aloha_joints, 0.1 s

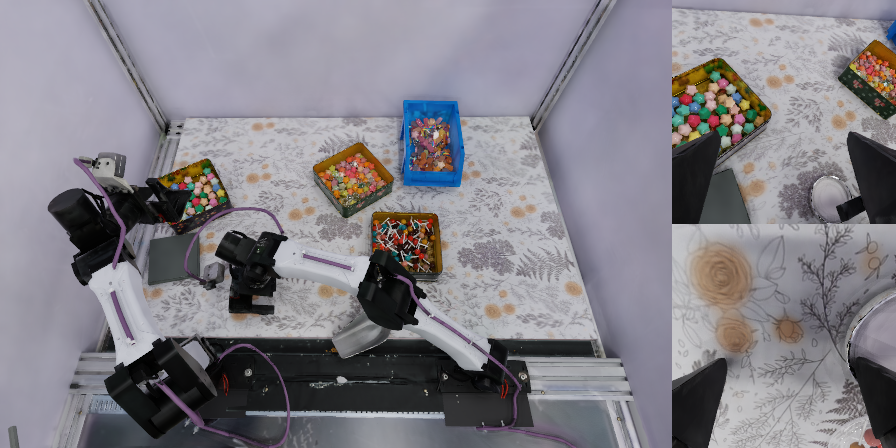R joints 68 146 130 -55 -9 -25, 187 205 18, -3 37 -93, 100 8 0, 98. L joints 36 60 50 -10 52 1, 318 377 268, 93 -29 -21, -23 -94 26, 98. Camera -157 3 960, 50 2 -87, 1 -100 -2
[0.625, 1.050, 0.879, -0.174, 0.912, 0.010, 0.99, 1.190, 2.542, 2.276, -0.957, -0.159, -0.428, 0.99]

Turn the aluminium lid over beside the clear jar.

[0.626, 1.064, 0.995, -0.278, 0.914, 0.009, 0.99, 1.182, 2.553, 2.396, -1.069, -0.167, -0.430, 0.99]
